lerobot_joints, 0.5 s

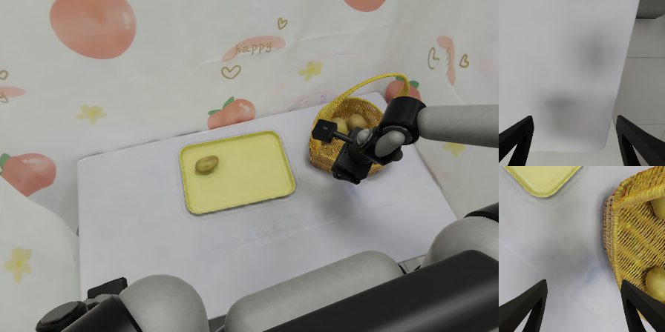R joints -78 81 -96 -126 67 47 2, 288 -252 152, 21 7 -98, 66 -75 9, 64. L joints -53 105 -100 -136 -16 23 -35, 152 314 68, 0 0 -100, -100 0 0, 70. Camera 23 76 822, 44 -16 -88, -33 -94 0
{"right_j1.pos": -78.4, "right_j2.pos": 81.4, "right_j3.pos": -95.5, "right_j4.pos": -126.2, "right_j5.pos": 66.7, "right_j6.pos": 47.2, "right_j7.pos": 1.6, "right_grip.pos": 71, "left_j1.pos": -53.3, "left_j2.pos": 105.3, "left_j3.pos": -100.0, "left_j4.pos": -135.8, "left_j5.pos": -16.1, "left_j6.pos": 23.4, "left_j7.pos": -34.5, "left_grip.pos": 77}

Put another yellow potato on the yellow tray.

{"right_j1.pos": -75.9, "right_j2.pos": 80.4, "right_j3.pos": -91.6, "right_j4.pos": -109.1, "right_j5.pos": 57.7, "right_j6.pos": 51.8, "right_j7.pos": -17.1, "right_grip.pos": 71, "left_j1.pos": -53.3, "left_j2.pos": 105.3, "left_j3.pos": -100.0, "left_j4.pos": -135.8, "left_j5.pos": -16.1, "left_j6.pos": 23.4, "left_j7.pos": -34.5, "left_grip.pos": 77}
